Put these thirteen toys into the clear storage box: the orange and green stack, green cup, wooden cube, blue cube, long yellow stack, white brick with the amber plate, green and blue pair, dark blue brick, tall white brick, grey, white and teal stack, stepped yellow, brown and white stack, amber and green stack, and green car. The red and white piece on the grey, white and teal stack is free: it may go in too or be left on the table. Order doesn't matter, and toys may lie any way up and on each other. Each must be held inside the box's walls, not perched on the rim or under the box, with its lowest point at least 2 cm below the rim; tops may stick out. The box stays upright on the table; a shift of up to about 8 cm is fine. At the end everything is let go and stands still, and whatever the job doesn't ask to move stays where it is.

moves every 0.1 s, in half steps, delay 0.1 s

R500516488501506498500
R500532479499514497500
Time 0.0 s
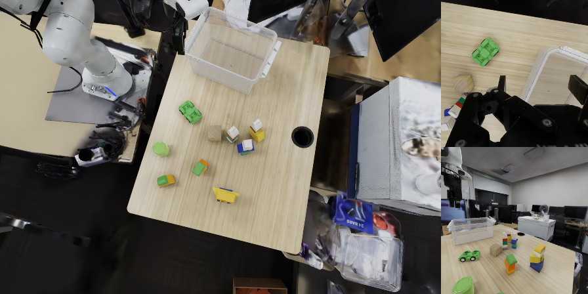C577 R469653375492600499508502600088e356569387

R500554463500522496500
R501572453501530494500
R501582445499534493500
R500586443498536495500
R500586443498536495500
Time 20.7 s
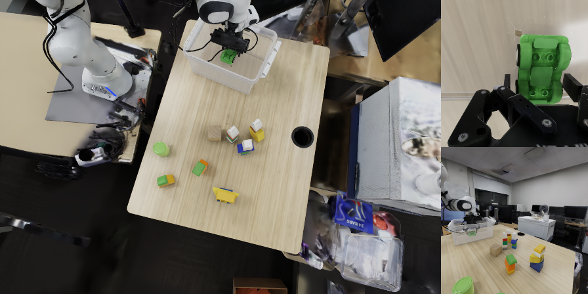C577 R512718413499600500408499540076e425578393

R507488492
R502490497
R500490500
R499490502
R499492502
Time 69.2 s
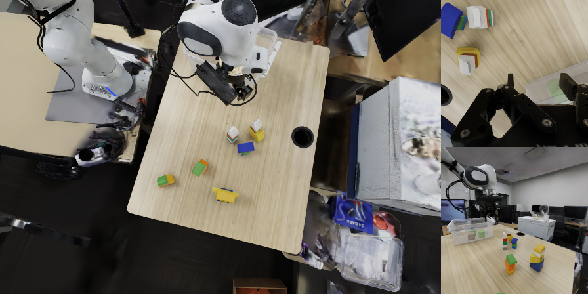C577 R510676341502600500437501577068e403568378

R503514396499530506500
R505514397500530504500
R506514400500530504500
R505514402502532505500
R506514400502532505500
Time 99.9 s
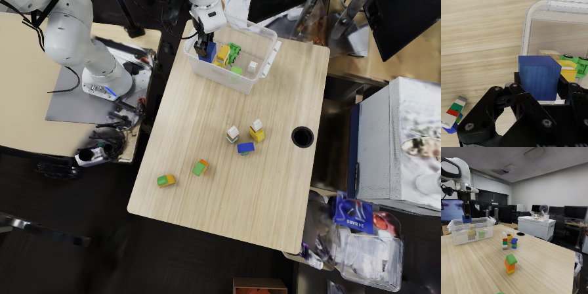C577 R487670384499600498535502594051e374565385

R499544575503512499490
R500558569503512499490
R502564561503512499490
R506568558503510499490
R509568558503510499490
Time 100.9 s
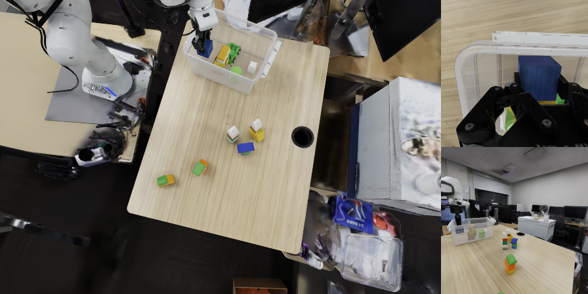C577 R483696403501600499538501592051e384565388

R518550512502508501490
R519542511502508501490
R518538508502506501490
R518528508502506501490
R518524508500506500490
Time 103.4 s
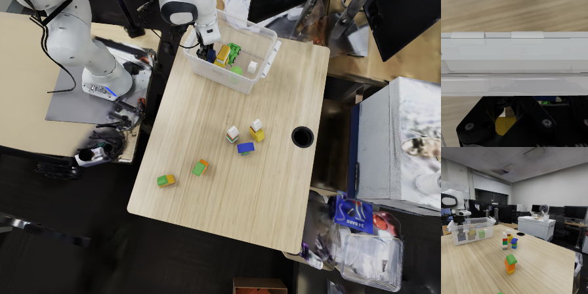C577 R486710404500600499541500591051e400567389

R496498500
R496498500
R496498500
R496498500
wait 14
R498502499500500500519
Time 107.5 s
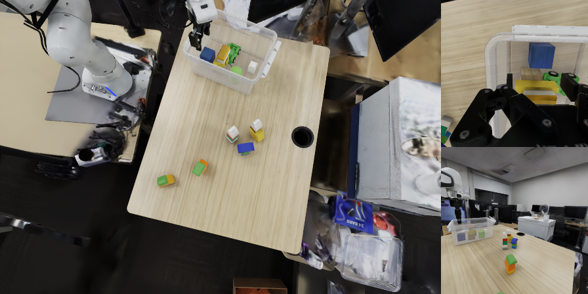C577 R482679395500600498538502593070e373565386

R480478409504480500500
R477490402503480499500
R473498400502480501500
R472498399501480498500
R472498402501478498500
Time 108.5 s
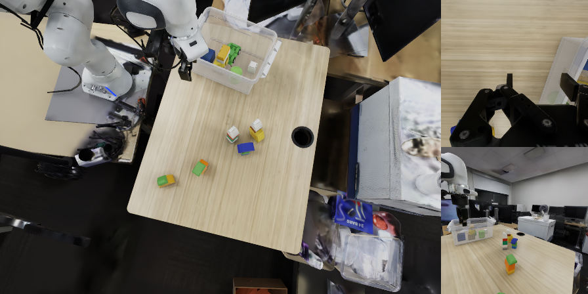C577 R472677361499600500519501598067e363567383

R477514402499478497494
R478514400499478497500
R481516400500480496500
R483518399500480496500
R485520395500480496500
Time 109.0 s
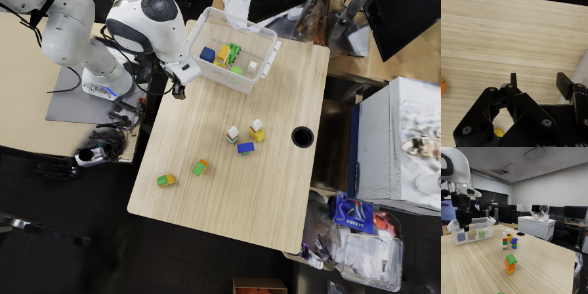C577 R466679344498600500509500600060e362567381

R484522393497480496500
R487522392497480496500
R487522387497480498500
R488520386497478498500
R490518382497480498500
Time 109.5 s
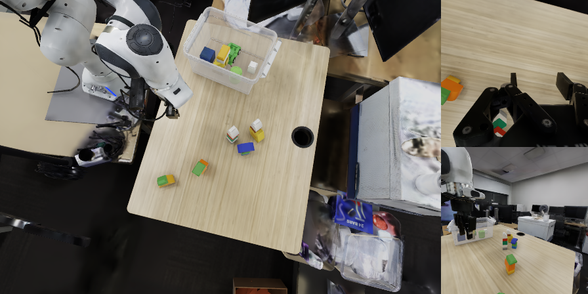C577 R460682329500600501499499600060e364567379

R491518378496480500500
R490516375496480500500
R488518374496480500500
R488518374496480500500
R486518373496480500500
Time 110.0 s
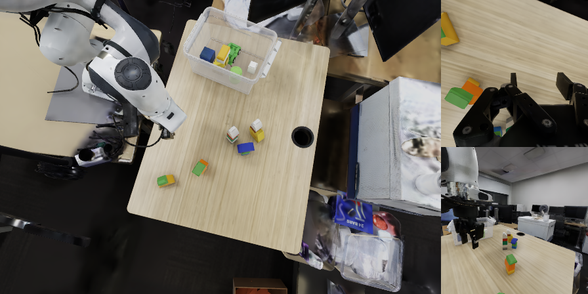C577 R455685312500600502488498599060e370566376

R487518376496480500500
R489518377496482500500
R490518375497482498500
R492518376497482498500
R490518375496482500500
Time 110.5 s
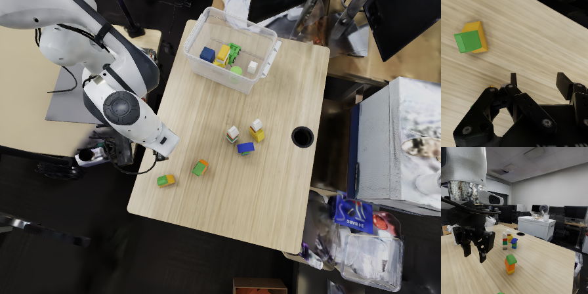C577 R450688295500600502478498598060e379566372

R490518380496482500500
R492516388495484502500
R495514399495486502500
R500510418493490501500
R500508427493490501500
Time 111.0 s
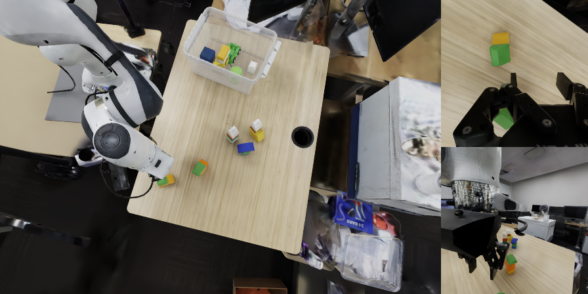C577 R447691282500600502470498595060e391567368

R500506434494492499500
R499504436494492499500
R498504439495494497500
R498504442494494499500
R500502447494494499500
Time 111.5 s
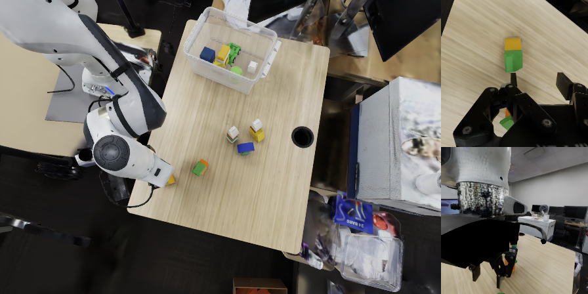C577 R446692277500600502467498595060e396568367

R500502447496494500500
R500502447497494498500
R500502452497494498500
R501502457497496498500
R502500464
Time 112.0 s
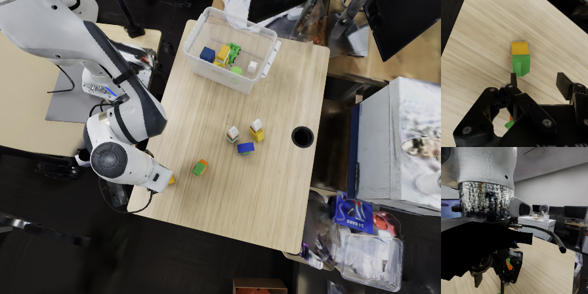C577 R445692273499600501466499594060e399569366

R504498468
R505498471
R505498471
R503500474
R502502480
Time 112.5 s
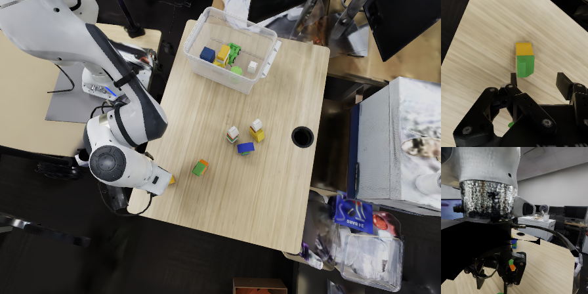C577 R445692271500600501465499594060e401569365

R501502487
R501502494
hold
hold
hold
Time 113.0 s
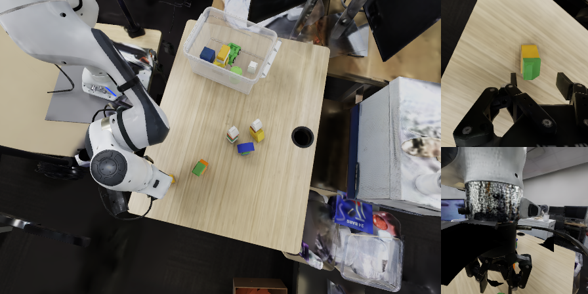C577 R445692269500600500464500593060e403570364

R501498503
R501498503
R501498503
R500498504
R500498504
R500498504
R500498504
R500498504
R500498504
R500498504
R500500504
R499502506
R498502503
hold
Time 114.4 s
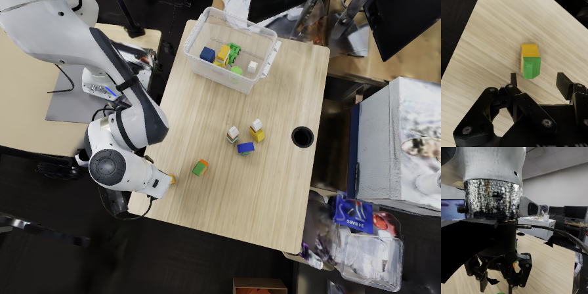C577 R445692269500600500465500593060e402570365

hold
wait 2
R500520500
R500540500
R500568500
R498590495
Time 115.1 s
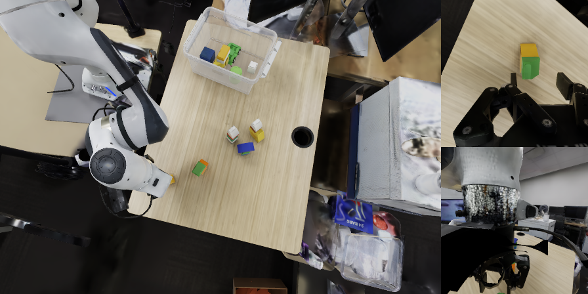C577 R446695270502600500465501594060e404571364

R496582491
R496574486499498506500
R497562485499496506500
R499546486
R499536486
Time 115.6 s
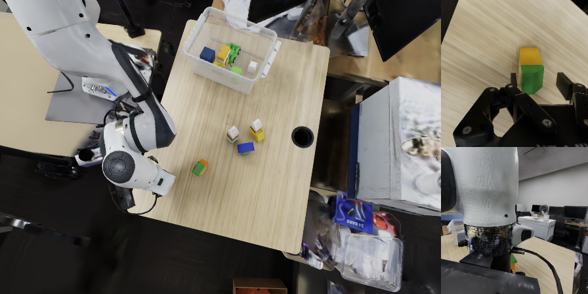C577 R445706271501600500465500594060e410573362

R499524486
R501516487
R502512488
R502510488
R502508488499498502460
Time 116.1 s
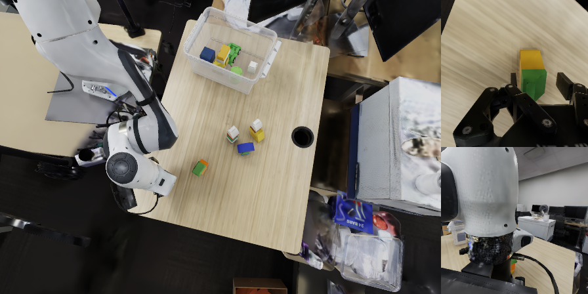C577 R445709270501600500464500593060e413575361

R501506489499500502460
R502504492499500502460
R501502494500500500460
R501500498500500500462
R500498500500500500468
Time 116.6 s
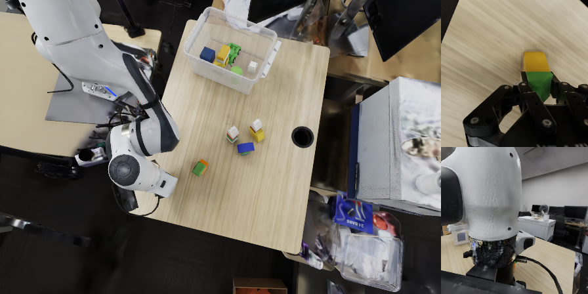C577 R445710269500600499464501593032e414575360

R499498502500500500468
R498498503500500500468
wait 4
R500486504
R501472507
R509448521500498500490
R517424535500494500490
R538404572503490499490
R552392603504486497490
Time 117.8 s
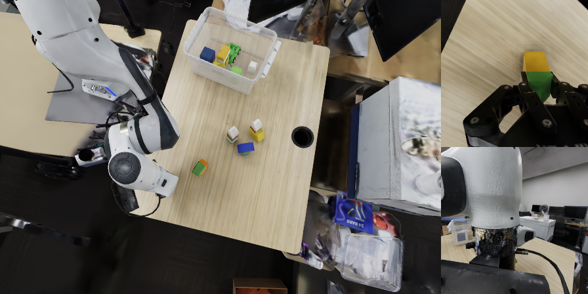C577 R448703270499600498460501592032e409573363

R562390626504482497490
R561392640504482497490
R560394643505482496490
R556396641504480497490
R554398638504480497490
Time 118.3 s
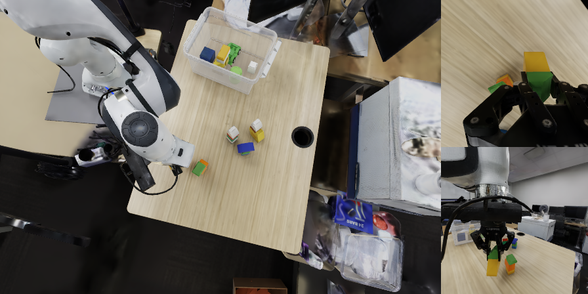C577 R462684290499600499448501586032e392567370

R553400635503480499490
R544414618500484500490
R535428602500486500490
R530450590499488502490
R530466586500488504490
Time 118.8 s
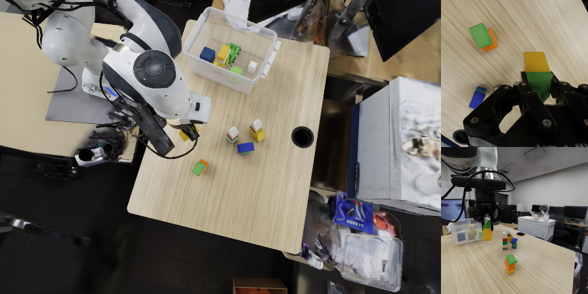C577 R474668311502600500438501578032e379565374

R532480587500486504490
R537490589498486503490
R538496588498486503490
R538498588498488503490
R537500589500488504490
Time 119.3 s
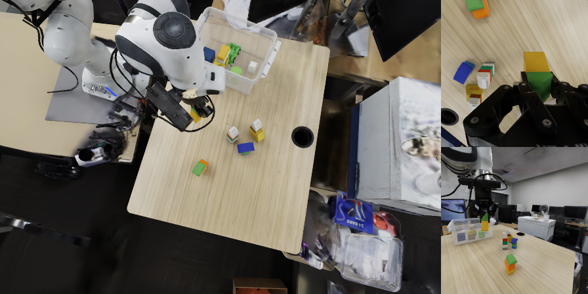C577 R483666326502600499429502571032e378565376

R538502588500488504490
R540504589501488503490
R543504591503488504490
R546506590503488504490
R550506587503488504490
